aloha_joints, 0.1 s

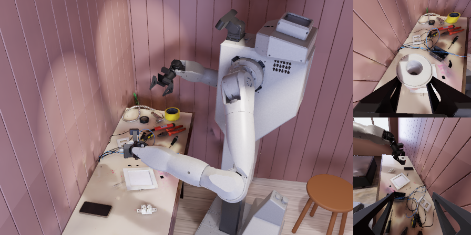R joints -20 -29 28 111 -12 -23 59, 510 32 378, 9 94 -33, 98 -2 21, 84. L joints -32 47 23 -114 16 22 47, 445 407 244, 60 -50 -62, -72 -68 -15, 51. Torso joints -170. Base. Camera -356 1458 1335, 38 -73 -56, -89 -46 0
[-0.563, 0.815, 0.394, -1.992, 0.287, 0.381, 0.823, 0.57, -0.352, -0.512, 0.489, 1.931, -0.215, -0.402, 1.038, 0.94, -0.170, 0.000, 0.000, 0.000]

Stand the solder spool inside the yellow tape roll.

[-0.503, 0.893, 0.336, -2.046, 0.284, 0.441, 0.855, 0.12, -0.352, -0.512, 0.489, 1.931, -0.215, -0.402, 1.038, 0.93, -0.170, 0.000, 0.000, 0.000]
